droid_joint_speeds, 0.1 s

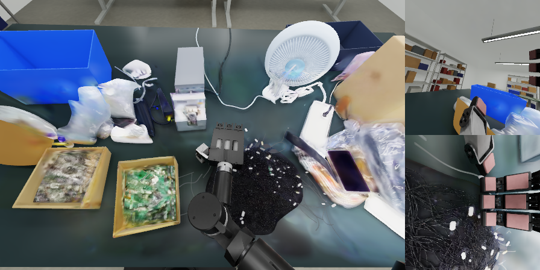R joints 127 -107 -144 -32 -74 55 104, 535 -156 0, 62 60 -51, 50 -80 -34, 10, tips -20 94 158, -33 98 129, -38 119 107, -36 141 85. L joints 81 37 158 106 112 -53 128, 353 487 260, 80 2 -60, -60 2 -80, 122, tips -34 -91 164, 69 -223 214, 66 -250 189, 61 -267 155. Camera 278 -90 586, 49 -2 -87, 0 -100 2

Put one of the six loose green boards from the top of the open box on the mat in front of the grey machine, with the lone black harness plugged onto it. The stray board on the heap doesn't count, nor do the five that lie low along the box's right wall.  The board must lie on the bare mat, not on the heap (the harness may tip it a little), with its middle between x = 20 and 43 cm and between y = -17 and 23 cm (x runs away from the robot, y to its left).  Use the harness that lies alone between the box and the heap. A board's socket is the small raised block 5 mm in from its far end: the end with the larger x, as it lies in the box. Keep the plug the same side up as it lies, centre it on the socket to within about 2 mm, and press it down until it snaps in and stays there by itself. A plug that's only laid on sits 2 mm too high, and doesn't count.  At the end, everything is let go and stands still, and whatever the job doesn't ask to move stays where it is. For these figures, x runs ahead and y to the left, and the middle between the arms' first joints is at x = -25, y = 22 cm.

[-0.03, 0.00, 0.00, -0.03, -0.01, 0.02, -0.01, 0.92, 0.000, 0.000, 0.000, 0.000, 0.000, 0.000, 0.000, 0.000, 0.000, 0.000, 0.000, 0.000, 0.00, 0.00, 0.00, 0.00, 0.00, 0.00, 0.00, 0.00, 0.000, 0.000, 0.000, 0.000, 0.000, 0.000, 0.000, 0.000, 0.000, 0.000, 0.000, 0.000]
